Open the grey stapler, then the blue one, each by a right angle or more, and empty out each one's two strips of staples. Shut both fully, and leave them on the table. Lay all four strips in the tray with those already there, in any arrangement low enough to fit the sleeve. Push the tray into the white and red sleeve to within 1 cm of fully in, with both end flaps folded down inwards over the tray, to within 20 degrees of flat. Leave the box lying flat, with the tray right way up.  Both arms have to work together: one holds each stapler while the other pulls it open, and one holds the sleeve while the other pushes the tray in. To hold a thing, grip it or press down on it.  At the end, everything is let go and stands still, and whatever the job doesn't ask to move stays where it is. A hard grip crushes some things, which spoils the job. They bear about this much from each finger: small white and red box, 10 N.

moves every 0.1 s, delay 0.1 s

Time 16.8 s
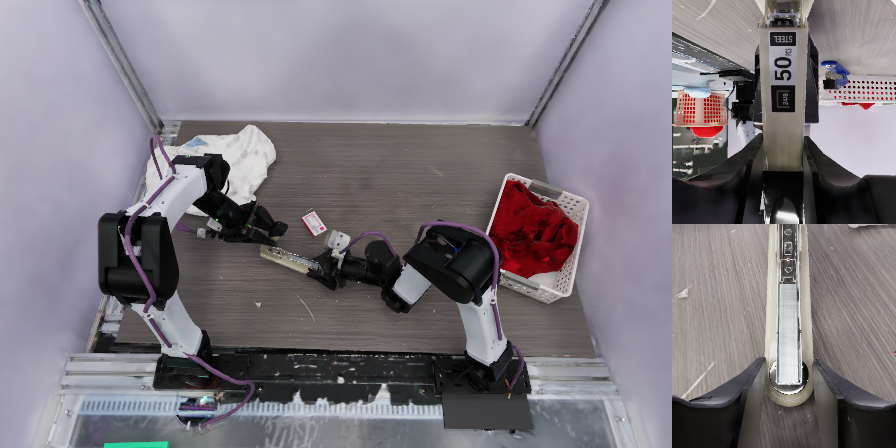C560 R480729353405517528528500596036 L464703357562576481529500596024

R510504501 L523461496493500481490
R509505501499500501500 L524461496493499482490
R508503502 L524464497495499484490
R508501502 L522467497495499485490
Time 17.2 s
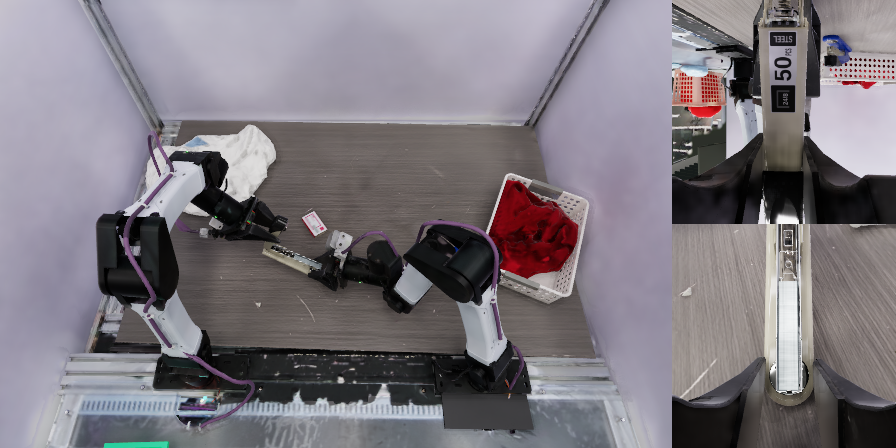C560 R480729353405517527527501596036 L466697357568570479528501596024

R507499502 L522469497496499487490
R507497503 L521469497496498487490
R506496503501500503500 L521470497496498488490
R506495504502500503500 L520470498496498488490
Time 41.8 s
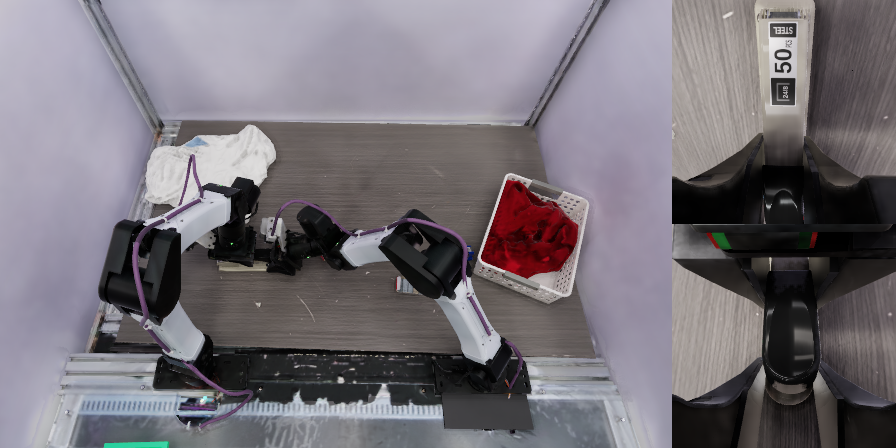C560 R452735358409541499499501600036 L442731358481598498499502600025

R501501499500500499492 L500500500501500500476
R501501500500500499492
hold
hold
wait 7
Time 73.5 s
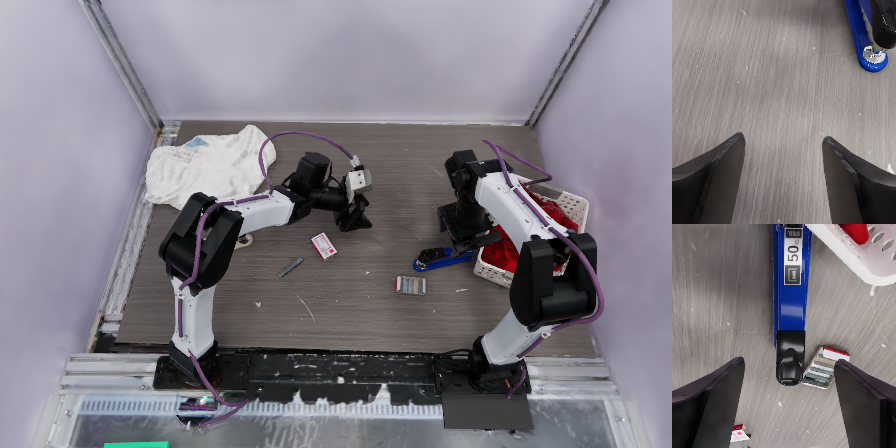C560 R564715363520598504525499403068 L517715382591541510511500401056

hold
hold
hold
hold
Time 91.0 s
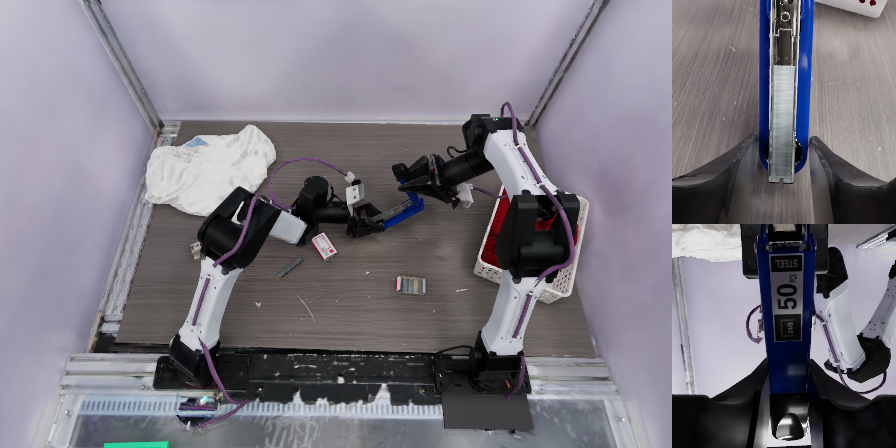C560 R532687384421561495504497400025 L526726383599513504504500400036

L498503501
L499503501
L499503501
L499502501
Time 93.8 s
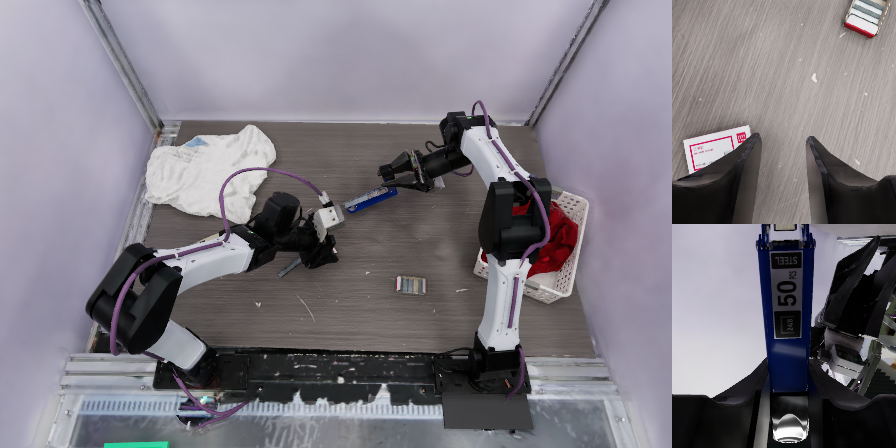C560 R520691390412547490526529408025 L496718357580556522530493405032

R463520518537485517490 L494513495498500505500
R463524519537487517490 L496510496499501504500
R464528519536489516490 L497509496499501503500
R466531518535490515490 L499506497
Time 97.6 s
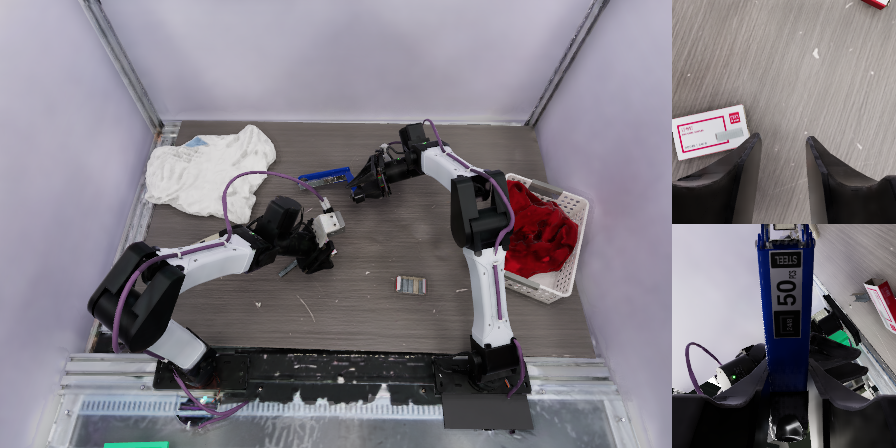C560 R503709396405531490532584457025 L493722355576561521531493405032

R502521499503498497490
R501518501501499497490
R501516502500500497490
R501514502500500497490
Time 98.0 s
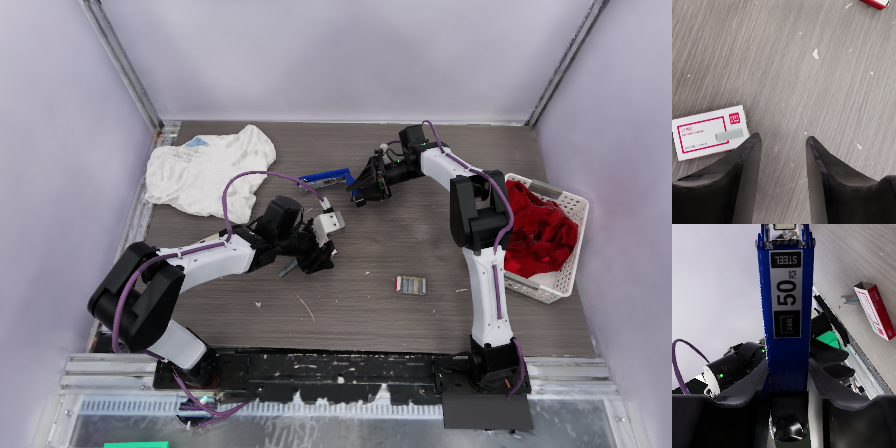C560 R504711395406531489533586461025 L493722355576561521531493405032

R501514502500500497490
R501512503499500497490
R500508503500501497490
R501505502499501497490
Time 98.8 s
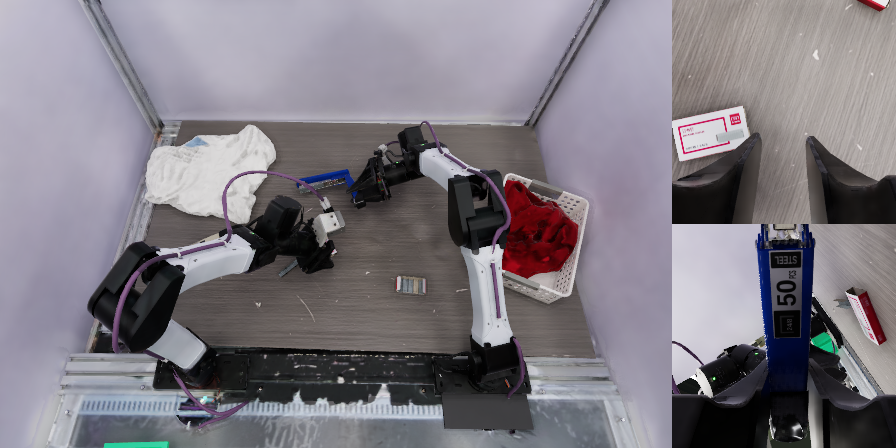C560 R504713396406532488534587463025 L493721355577561521531493405032

R501504500498501498490
R501504499498501498490
R501504499498501498490
R501504499498501498490
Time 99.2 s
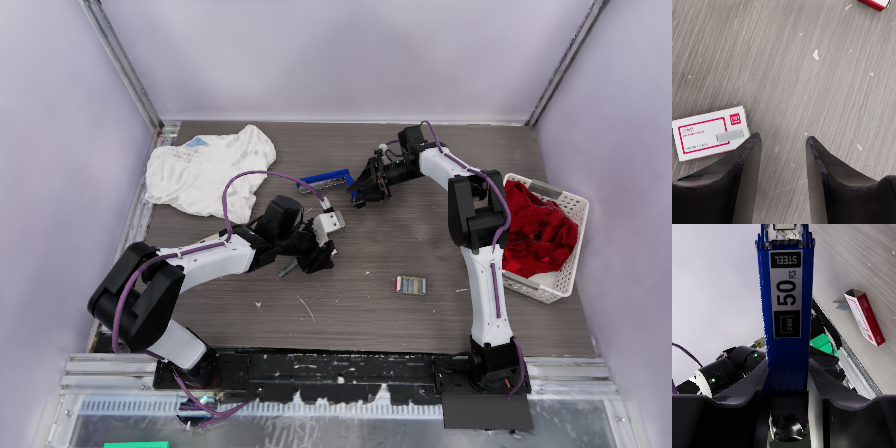C560 R504714396406533489534587464025 L493721355577561521531493405032

R501503499
R501503499
R501503499
R500503499
R500503499
R500502498
R500502498
R500501498
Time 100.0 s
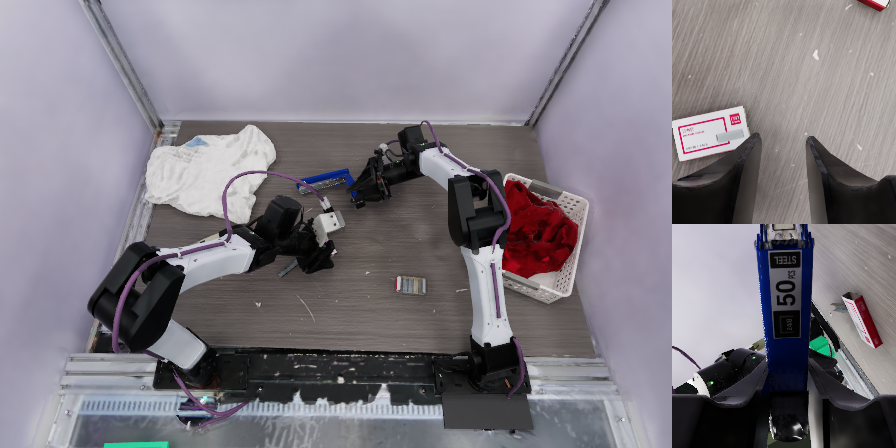C560 R504714397406533489535586464025 L493721355577561521531493405032

R500500498
R500498498
R500496499
R501499497507496502490
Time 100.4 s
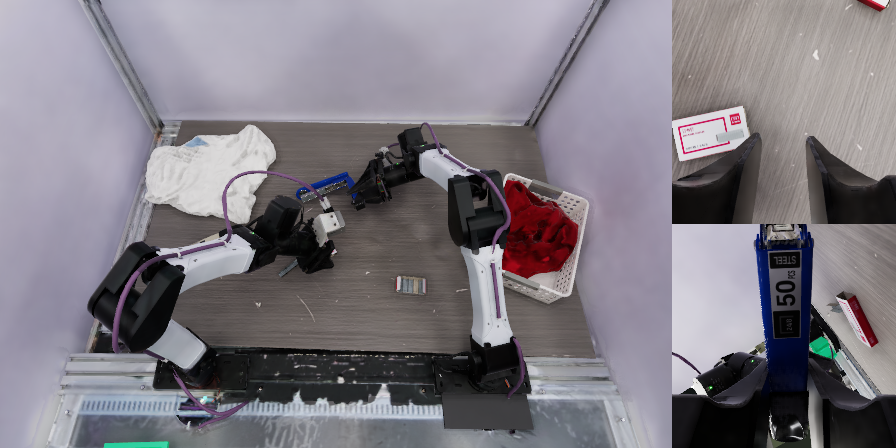C560 R504716396407535489537584461025 L493721355577561521531493405032

R502502495514493502490
R504505493520491501490
R505508493523489500490
R505510494525489500490
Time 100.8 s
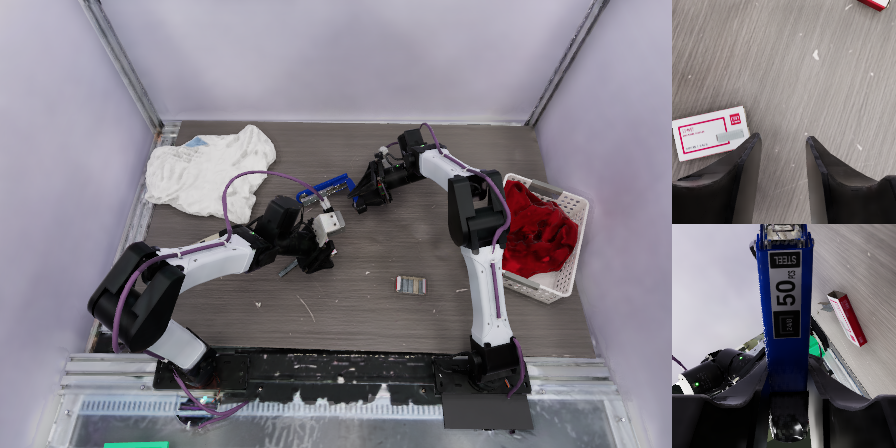C560 R505717394408536488538587469025 L493721355577561521531493405032

R506511494526488499490
R506512496527488498490
R506513496527488497490
R507513498527489496490
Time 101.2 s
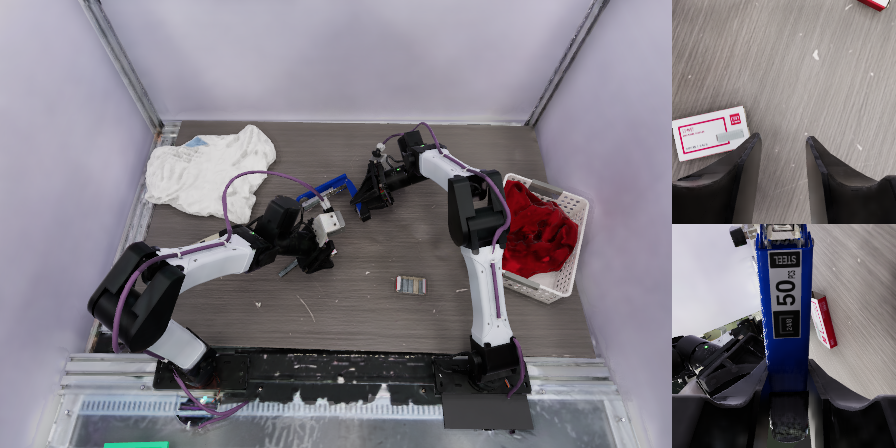C560 R506720392409538486539591491025 L493721355577561521531493405032

R507512499527489496490
R507512499528489495490
R508512500528489494490
R506510501522492495490
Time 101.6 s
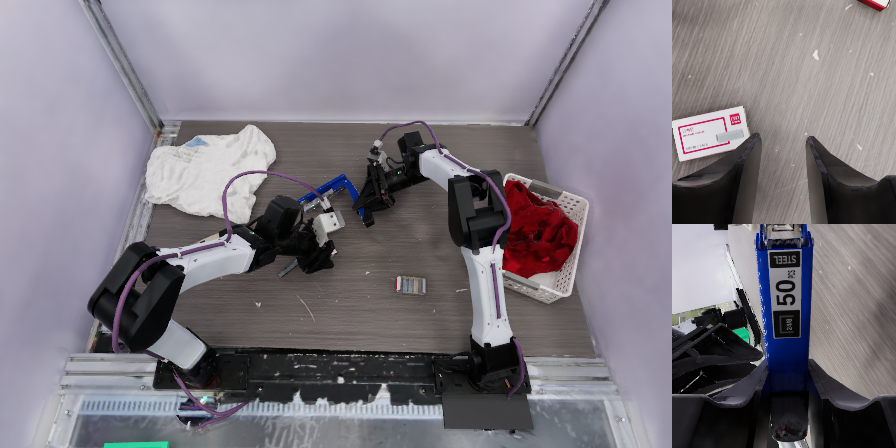C560 R508722391410541486539591514025 L493721355577561521531493405032

R507510503522492494490
R508511503523492494490
R508512504526491494490
R509513505527490493490
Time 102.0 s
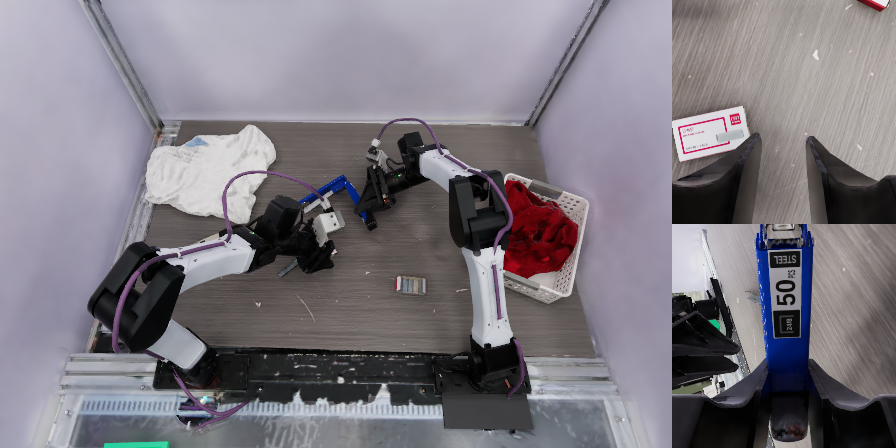C560 R509724390411544486538587531025 L493721355577561521531493405032

R507511507523493494490
R506508508517495494490
R505506508512498495490
R504505509511499495490
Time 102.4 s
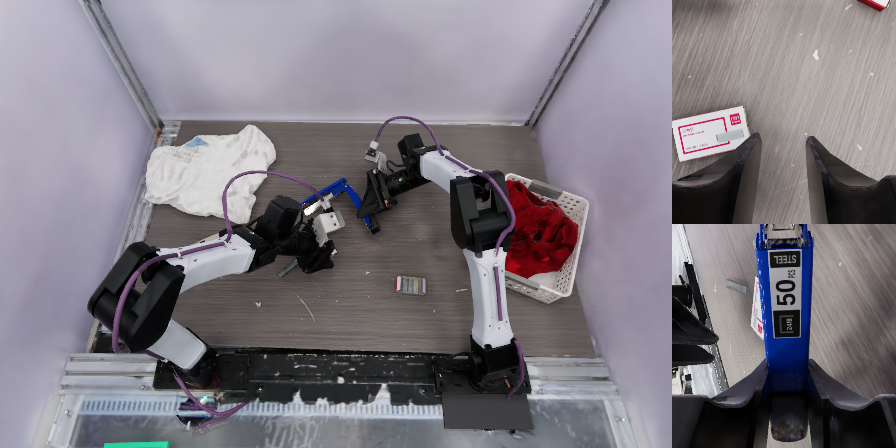C560 R510726389413547486537582544025 L493721355577561521531493405032

R504505509510499495490
R503505509510499495490
R503504509509500495490
R503505509507500496490
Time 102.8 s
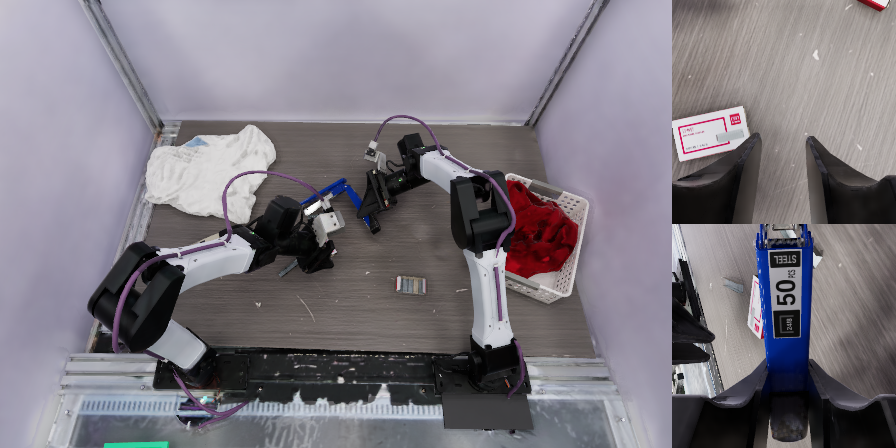C560 R510726389413548487537580548025 L493721355577561521531493405032

R503505508505501497490
R503505506503501498490
R503505505
R503505503
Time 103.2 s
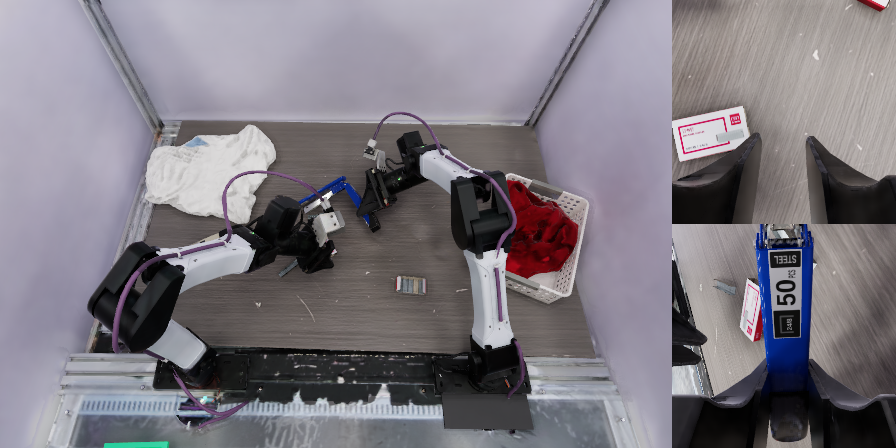C560 R510726390414550489538576552025 L493721355577561521531493405032

R503504501
R502504500
R502504500
R502504499
R501503499
R501503499
R501503499
R499500498489505499490
R498497497480509500490
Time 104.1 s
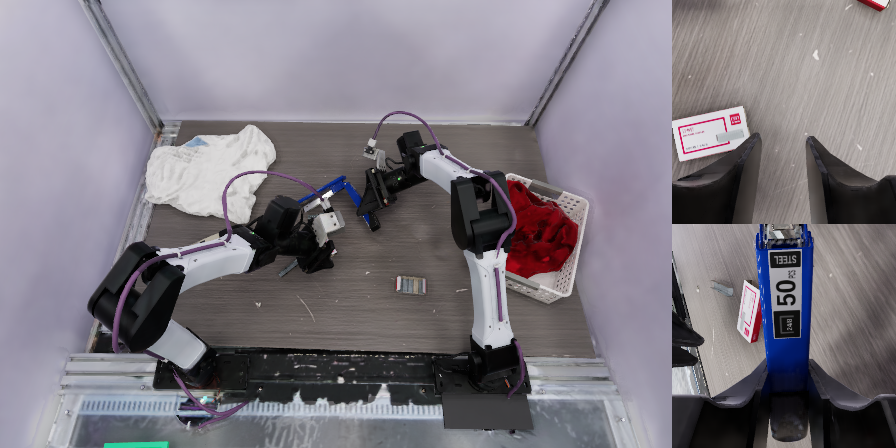C560 R510726391414550490538576553025 L493721355577561521531493405032

R495493496472513501490
R493491495467515503490
R492490496463516505490
R490489496461516506490
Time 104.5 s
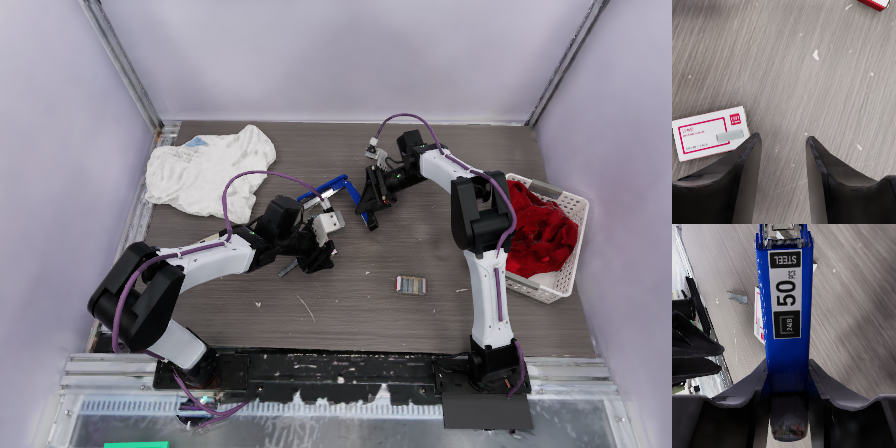C560 R509724391414550490544583535025 L493721355577561521531493405032

R490489497459516507490
R490489498458516508490
R489487501457516508490
R489486501455516509490
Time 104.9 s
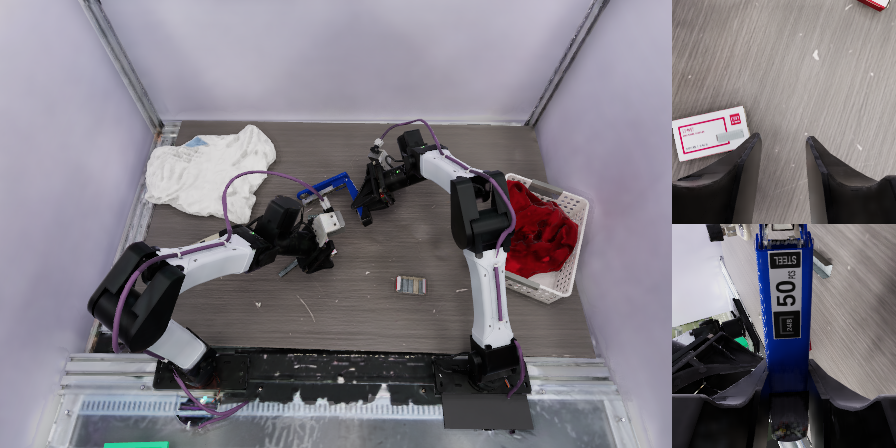C560 R507721392411545491544590505025 L493721355577561521531493405032

R490475506453517509490
R491463510451516510490
R501448508452515509490
R511434506455514508490
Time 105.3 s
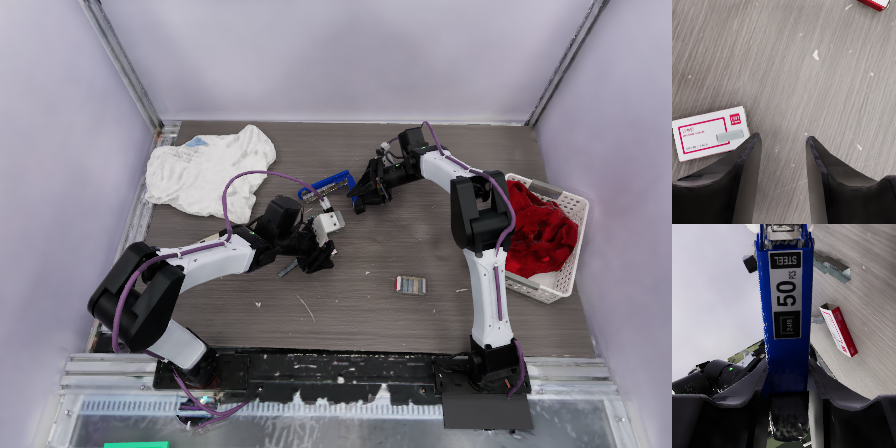C560 R505717397409542495541585468025 L493721355577561521531493405032

R526423499458513507490
R535413494462512507490
R544407489463514506490
R547401486464517506490
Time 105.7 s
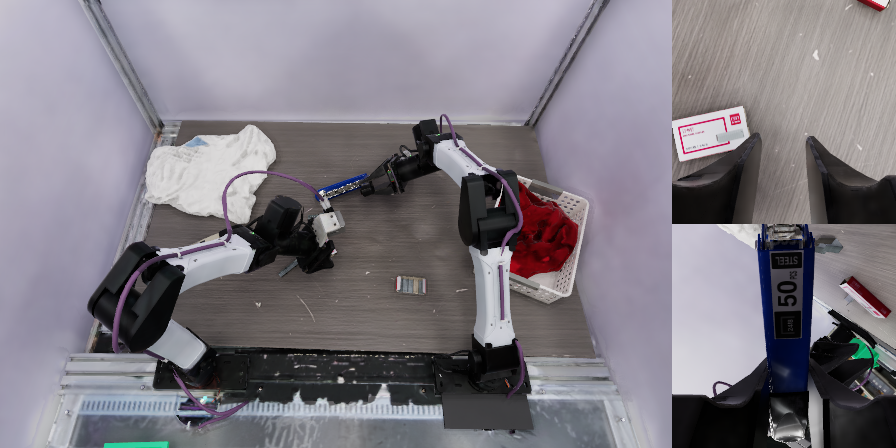C560 R514711400413550496538561431025 L493721355577561521531493405032

R549402484464521507490
R549406485465525507490
R548420487466528506490
R548433490467531505490
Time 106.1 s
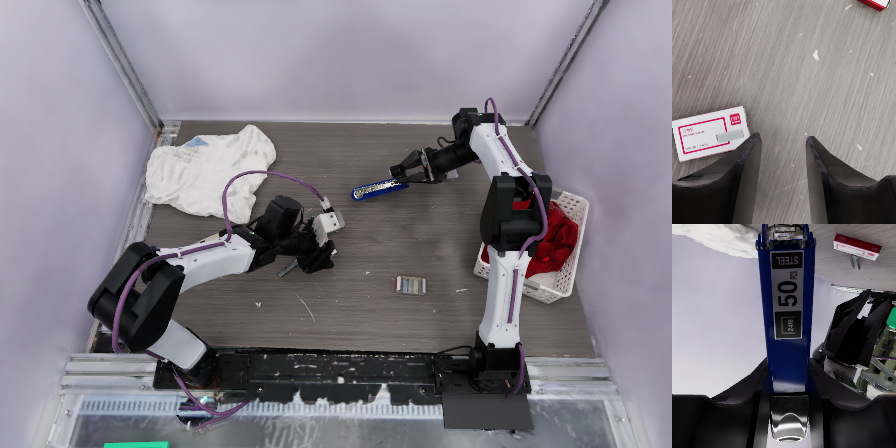C560 R534699399420560499524530408025 L493721355577561521531493405032

R543454492472530507490
R539469494478529509490
R526485494486520512490
R515494497493512513490
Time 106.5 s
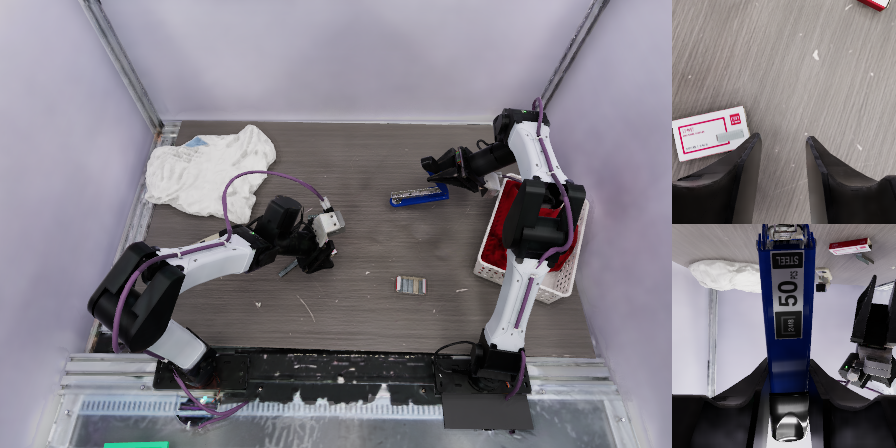C560 R555699396429571504493499400025 L493721355577561521531493405032

R503500502500506507490
R495505503503502500490
R490511504503501493490
R488514505503501488490
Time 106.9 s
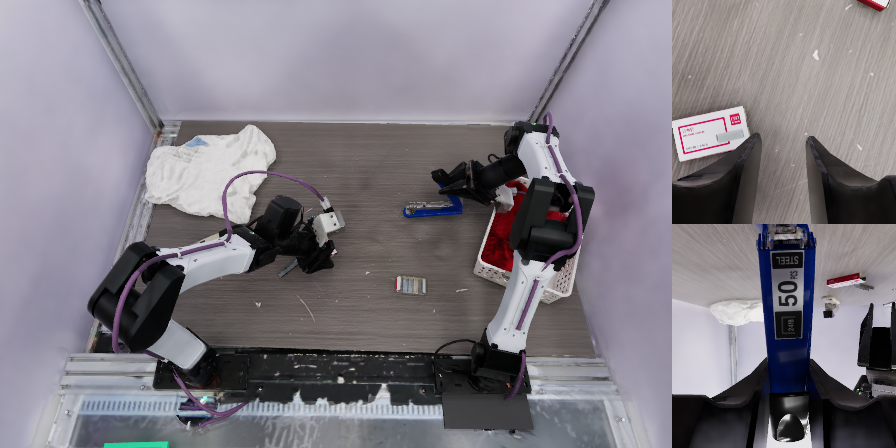C560 R561709395437577503490495401025 L493721355577561521531493405032

R485513505503501485490
R485517506502502484490
R485518507502503483490
R485518507502503483490
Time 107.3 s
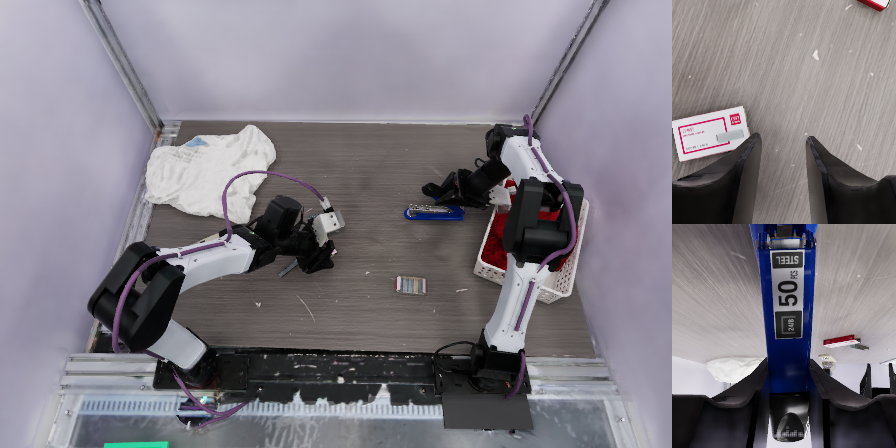C560 R561720394461592500491496400025 L493721355577561521531493405032

R484514507502503485490
R481510507501503487490
R481506507501503490490
R481507506500503491490
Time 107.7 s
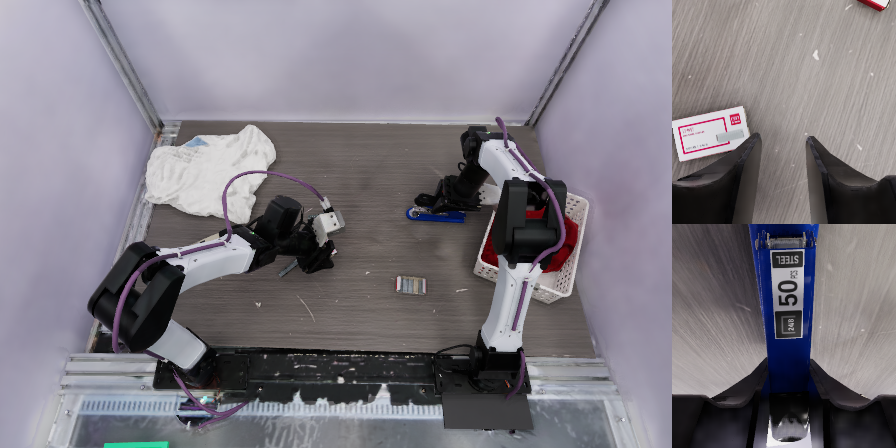C560 R561728394491600499491499400025 L493721355577561521531493405032

R481509505499503492490
R481511504499503492490
R481506504499503498490
R481499504500502503490
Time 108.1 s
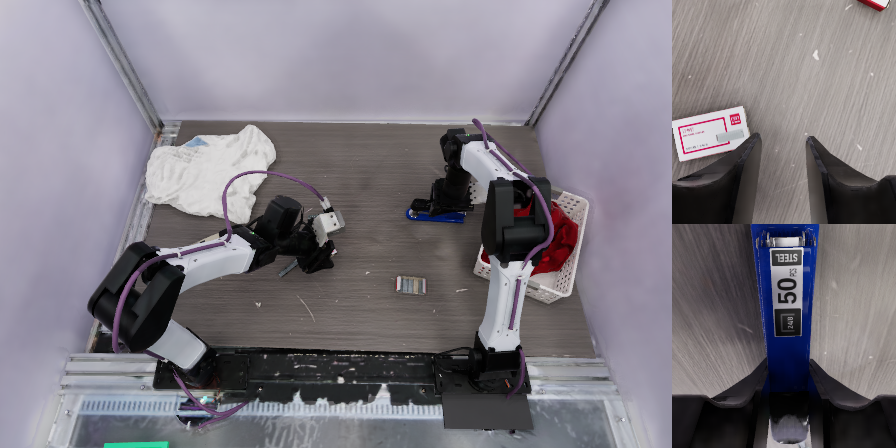C560 R561732395508600499490500400025 L493721355577561521531493405032

R482500502499502506490
R483501502498502508490
R483501502498502508490
R482501502498502508490
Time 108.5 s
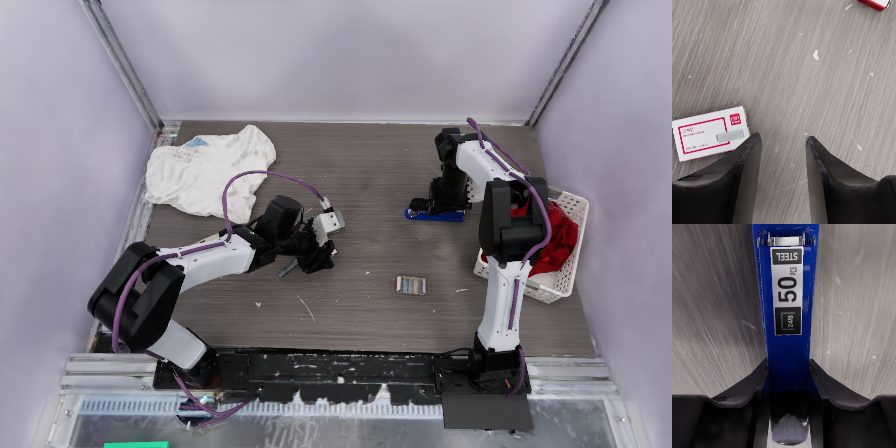C560 R561732395511599500490501400025 L493721355577561521531493405032

R483501501499502508490
R483501499499501508490
R485501498499500508490
R486500498499500508490
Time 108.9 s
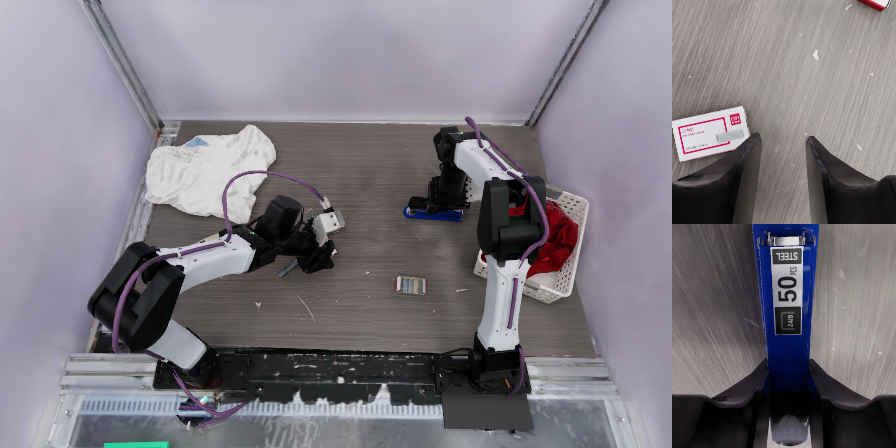C560 R559732396510600500488501401025 L493721355577561521531493405032

R489500498499499506490
R491500498499499505490
R492500498499499505490
R493499498499499504490
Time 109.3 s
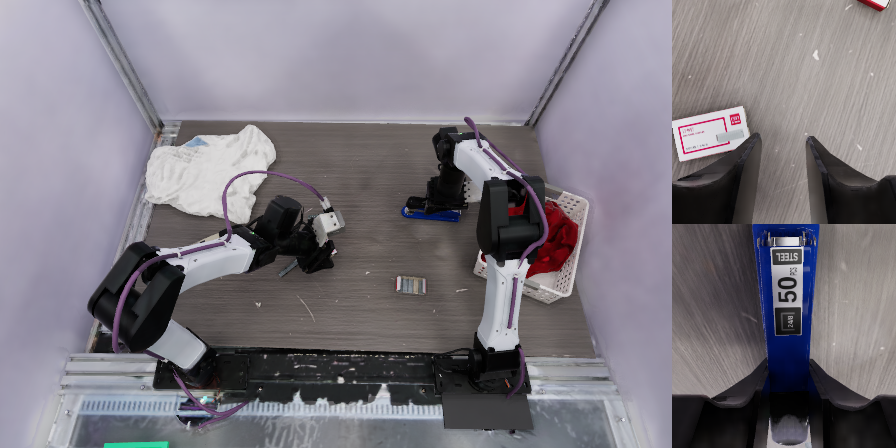C560 R558732396507600499488500401025 L493721355577561521531493405032

R496499498499499503490
R498499499
hold
hold
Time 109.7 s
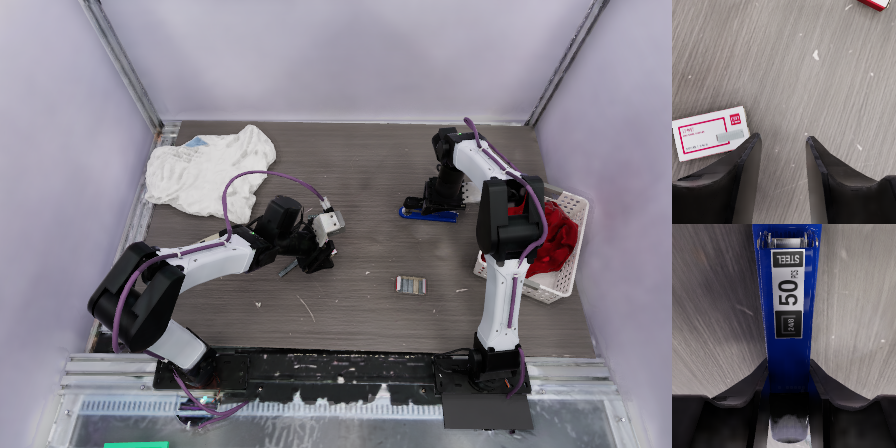C560 R556732396504600499488499401025 L493721355577561521531493405032

R502499500
R502499500
R502499500
R502499500
R502499500
R502499500
R502499500
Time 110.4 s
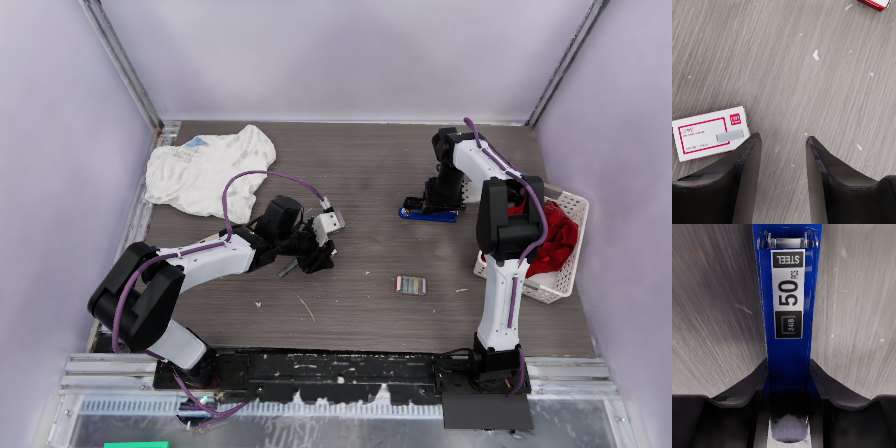C560 R556732396504600499488499401025 L493721355577561521531493405032

R502499500500500499532 L484499502497495509500
R502499500500501499532 L468499505494490519500
R502483500500501499530 L454498506491486527500
R502467500 L444499504489484533500
R502453500 L437504500487483536500
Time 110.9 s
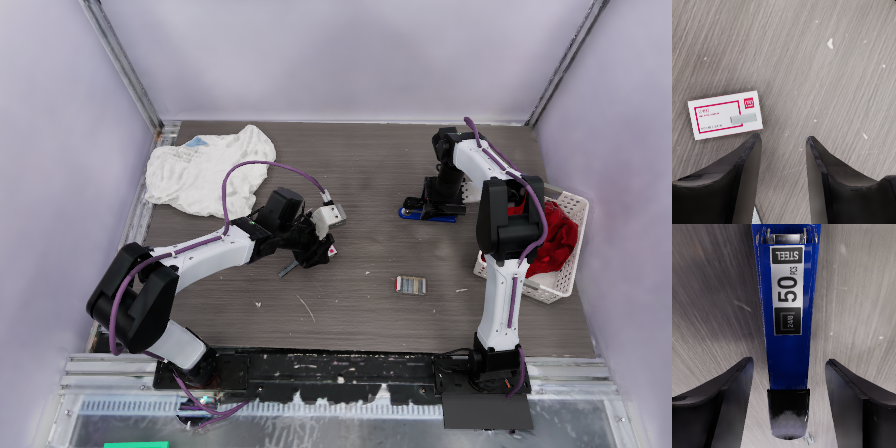C560 R556731396503600499489499401055 L489719358567570523539493408032

R502447497 L432508494485483539500
R500459479501489496500 L446512490488488531500
R497472464503477492500 L459516488489492523500
R494487450506466489500 L472517486492496515500
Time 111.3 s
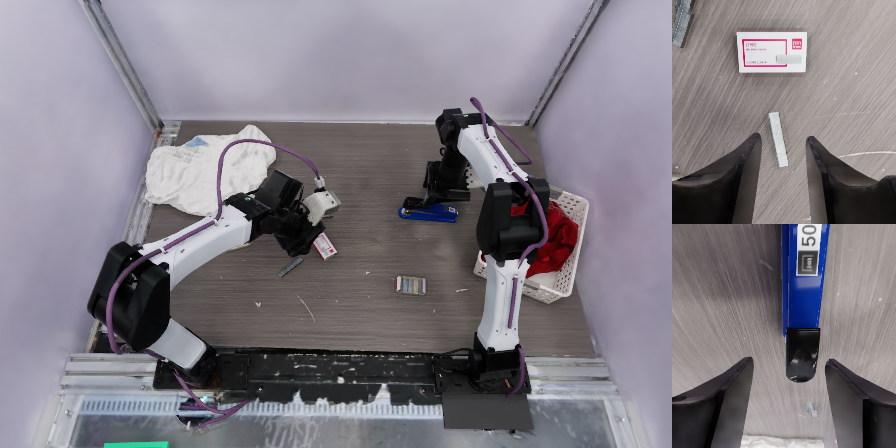C560 R555719397503600500493500400055 L477716361544586526552499415032

R492491452511459487500 L480513490494498510500
R493495460515456487487 L486510494496498507500
R495499467517455487487 L488509495496499506500
R495502469518455487483 L490508496497499505500
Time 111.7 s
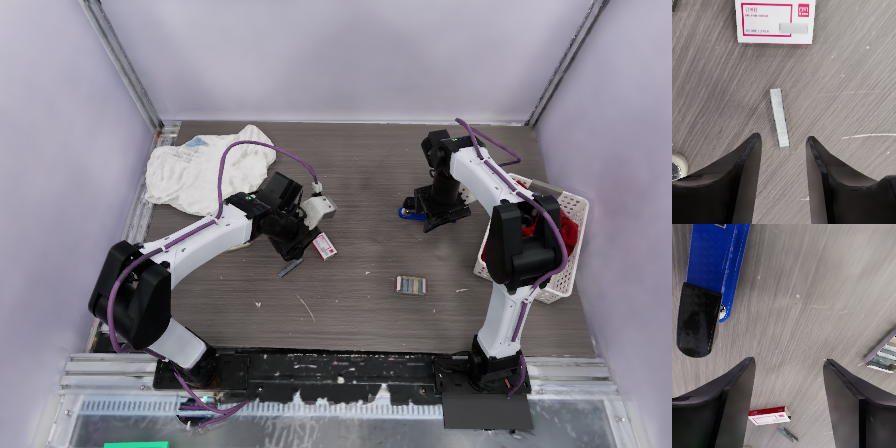C560 R550719378510599505531501405048 L473718358537590523554499416032

R495503470518455487492 L493506497498500504500
R494502471519455487494 L497502498
R493501473519455488500
R493502473519455488500
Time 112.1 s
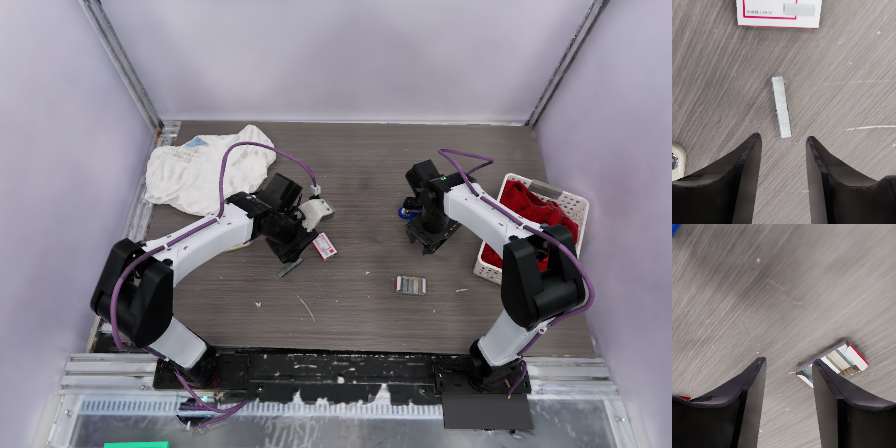C560 R546722361513597522575505434036 L470719358533592522555500417032

R493502473519456488500
R492503473519456488500
R491503473518457488500
R495500487515470492500
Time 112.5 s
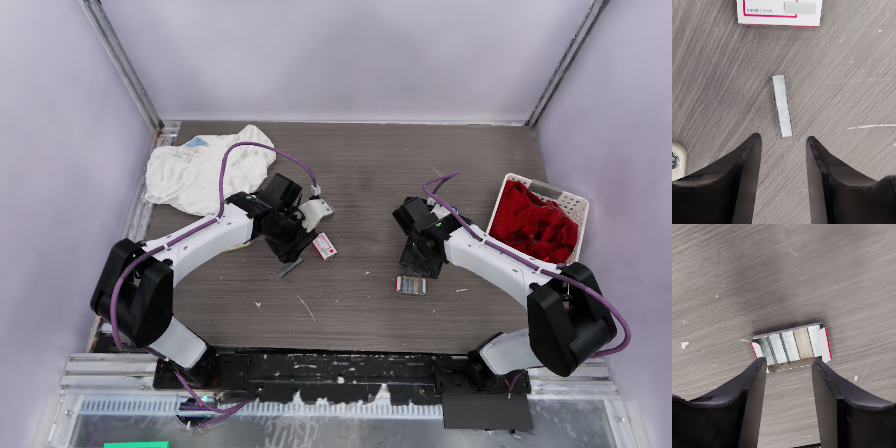C560 R543724348508593536596503471036 L470719358533592522555500416032

R499498501512484495500
R503496512510495498500
R504497512508500498500
R504498509507501499500
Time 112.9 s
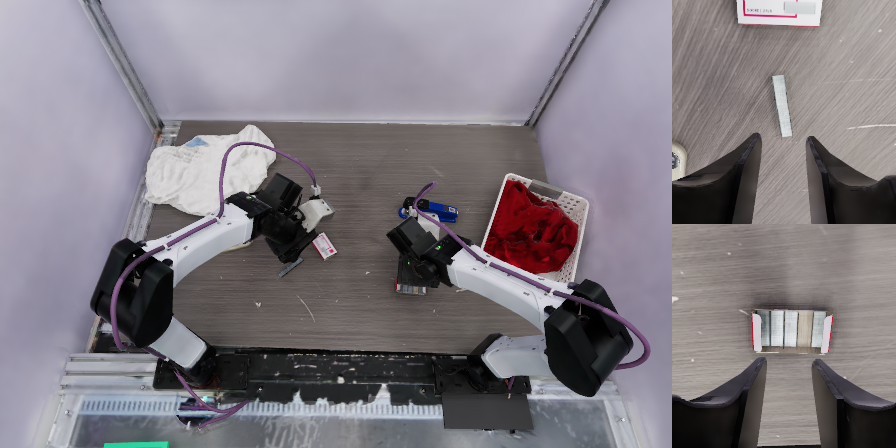C560 R541724345504590543600500492036 L470719358533592522555500416032

R504499508506502499500
R504499507505502500500
R502498505504502500500
R501497504
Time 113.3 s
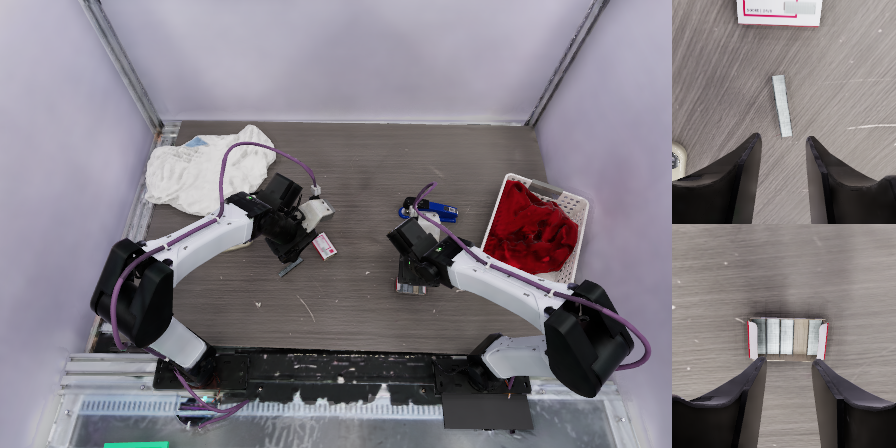C560 R542725346505588547600499492036 L470719358533592522555500416032

R500499502
hold
hold
hold
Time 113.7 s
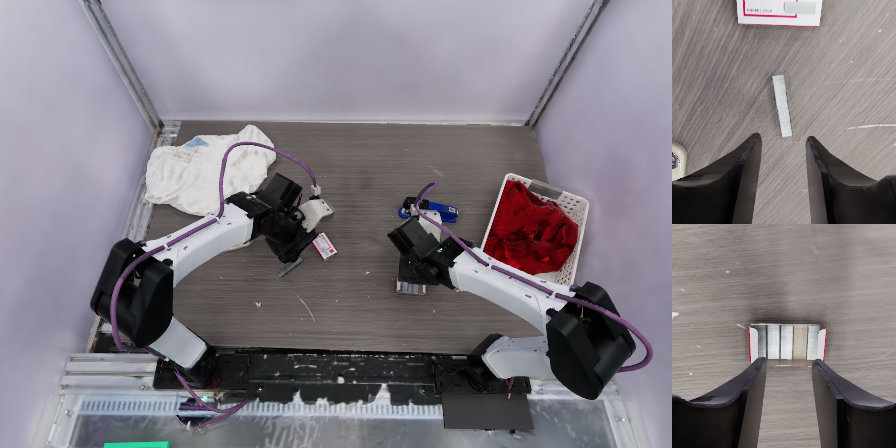C560 R542724347505587549600499491036 L470719358533592522555500416032

hold
R500505498 L506509506500495499500
R500509498 L511517510500492499500
R499511498 L514522513500489500500
R499510499 L513521512500489500500
R498511501500501501500 L510517508501491500500
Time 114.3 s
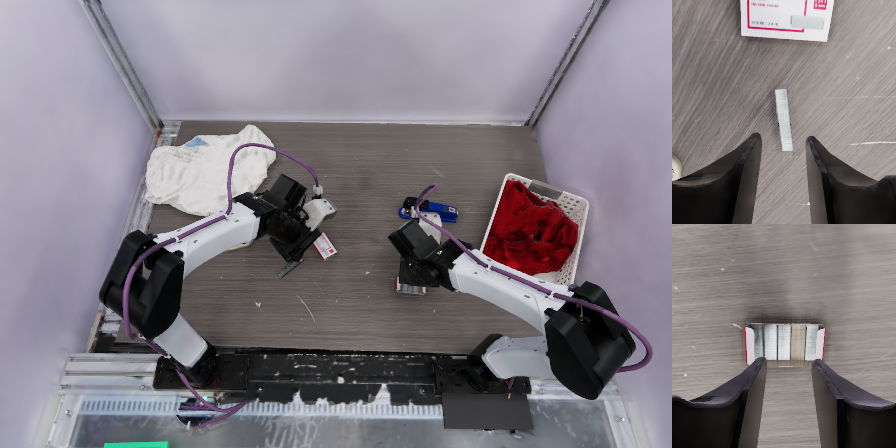C560 R542726346506587549600498491036 L472724360531592522559499419032

R498513501 L507513507502493499500
R498514500 L504513505502494499500
R497511500 L502512501501495500500
R497510501 L500511498500496501500
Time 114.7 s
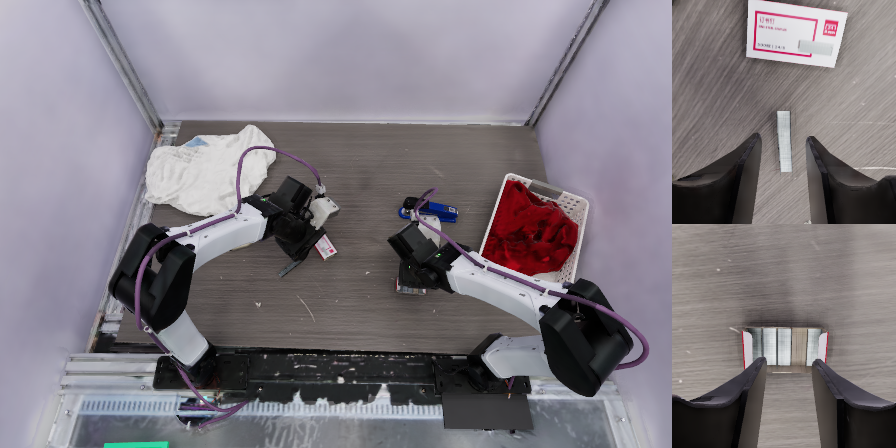C560 R542729346506587549600499491036 L474727362531592525563500422032

R498510501499502501500 L500507498
R499510501 L500506498
R499510500 L500506497
R498511499 L500506497
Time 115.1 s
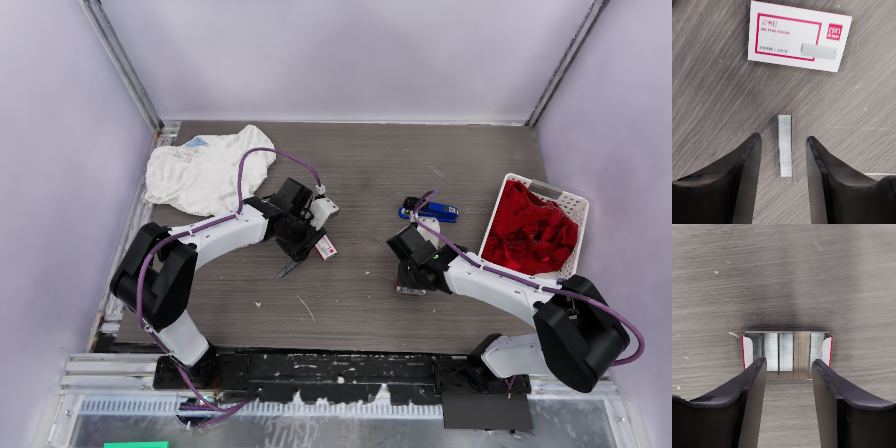C560 R542731347506587549599499490036 L475728363531591526564500423032

R499509499 L499506497
R499507499 L499504498
R499504500 L499502499
R498504500
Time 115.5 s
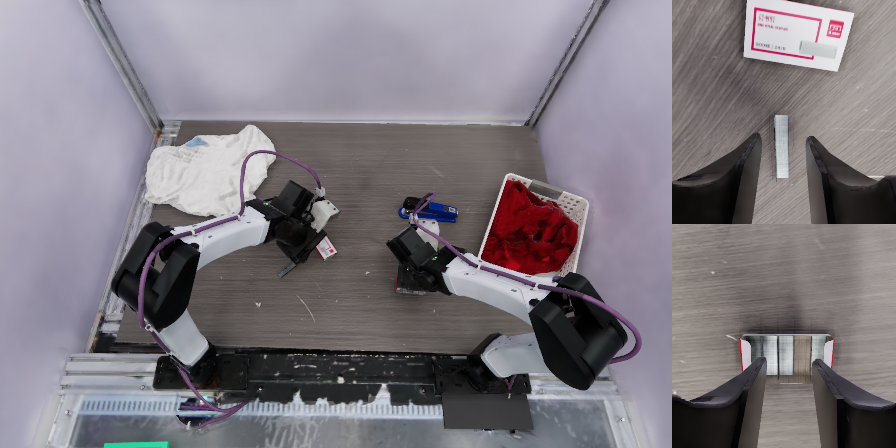C560 R542732347506587549599499490036 L474729362530592526565500424032

R499504499
R499503499
R500502499
hold
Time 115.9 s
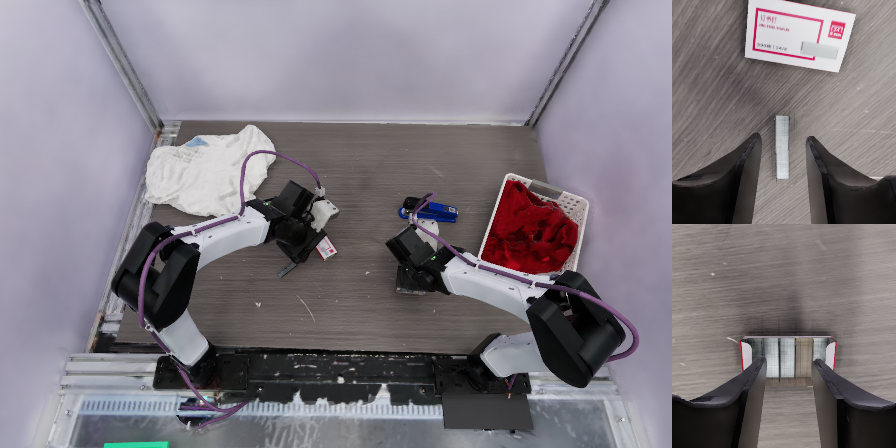C560 R542733347506587548599499489036 L475729362530592526565501424032

hold
R499501499500499500515 L498506500
R500501499500499500515 L497511501
R500500499500499500511 L496514502
